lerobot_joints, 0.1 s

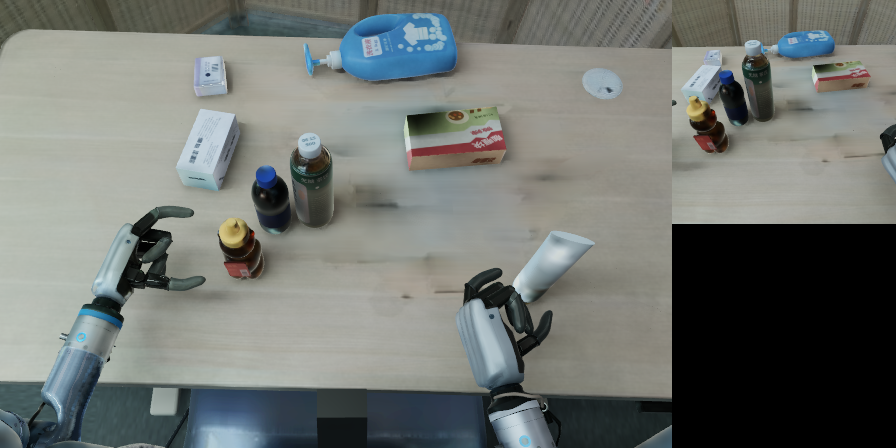R joints -4 -111 -8 -78 -105 86 -130, 262 -225 142, 59 -53 -61, 67 74 1, 70, tips -46 79 124, -60 139 133, -60 81 85, -71 68 75, -75 71 47. L joints -16 -108 6 -51 80 85 -62, 324 224 112, 31 -95 -5, 95 31 0, 92, tips -9 69 135, 0 151 138, 8 93 80, 28 73 79, 49 83 86. Camera 11 7 834, 45 2 -89, 4 -100 0
{"right_j1.pos": -3.8, "right_j2.pos": -111.2, "right_j3.pos": -8.2, "right_j4.pos": -77.6, "right_j5.pos": -104.9, "right_j6.pos": 86.4, "right_j7.pos": -130.0, "right_grip.pos": 69, "right_thumb_x.pos": -46.0, "right_thumb_y.pos": 79.3, "right_thumb_z.pos": 124.0, "right_index_x.pos": -59.7, "right_index_y.pos": 139.1, "right_index_z.pos": 132.7, "right_middle_x.pos": -59.8, "right_middle_y.pos": 81.1, "right_middle_z.pos": 84.8, "right_ring_x.pos": -70.6, "right_ring_y.pos": 68.3, "right_ring_z.pos": 75.4, "right_little_x.pos": -74.7, "right_little_y.pos": 71.2, "right_little_z.pos": 46.7, "left_j1.pos": -16.4, "left_j2.pos": -107.9, "left_j3.pos": 6.5, "left_j4.pos": -50.7, "left_j5.pos": 80.2, "left_j6.pos": 85.3, "left_j7.pos": -61.9, "left_grip.pos": 93, "left_thumb_x.pos": -9.0, "left_thumb_y.pos": 68.8, "left_thumb_z.pos": 135.5, "left_index_x.pos": 0.3, "left_index_y.pos": 151.5, "left_index_z.pos": 138.2, "left_middle_x.pos": 7.7, "left_middle_y.pos": 93.0, "left_middle_z.pos": 79.6, "left_ring_x.pos": 27.7, "left_ring_y.pos": 73.0, "left_ring_z.pos": 79.1, "left_little_x.pos": 49.5, "left_little_y.pos": 83.2, "left_little_z.pos": 85.6}

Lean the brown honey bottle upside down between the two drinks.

{"right_j1.pos": -3.8, "right_j2.pos": -111.2, "right_j3.pos": -8.2, "right_j4.pos": -77.6, "right_j5.pos": -104.9, "right_j6.pos": 86.4, "right_j7.pos": -130.0, "right_grip.pos": 76, "right_thumb_x.pos": -45.8, "right_thumb_y.pos": 80.1, "right_thumb_z.pos": 123.4, "right_index_x.pos": -59.7, "right_index_y.pos": 138.3, "right_index_z.pos": 132.7, "right_middle_x.pos": -59.8, "right_middle_y.pos": 81.1, "right_middle_z.pos": 84.9, "right_ring_x.pos": -70.6, "right_ring_y.pos": 68.3, "right_ring_z.pos": 75.4, "right_little_x.pos": -74.7, "right_little_y.pos": 71.2, "right_little_z.pos": 46.7, "left_j1.pos": -16.3, "left_j2.pos": -109.9, "left_j3.pos": 6.3, "left_j4.pos": -48.0, "left_j5.pos": 80.1, "left_j6.pos": 85.0, "left_j7.pos": -62.7, "left_grip.pos": 100, "left_thumb_x.pos": -9.0, "left_thumb_y.pos": 69.1, "left_thumb_z.pos": 135.4, "left_index_x.pos": 0.3, "left_index_y.pos": 151.2, "left_index_z.pos": 138.2, "left_middle_x.pos": 7.7, "left_middle_y.pos": 93.0, "left_middle_z.pos": 79.6, "left_ring_x.pos": 27.7, "left_ring_y.pos": 73.0, "left_ring_z.pos": 79.1, "left_little_x.pos": 49.5, "left_little_y.pos": 83.2, "left_little_z.pos": 85.6}
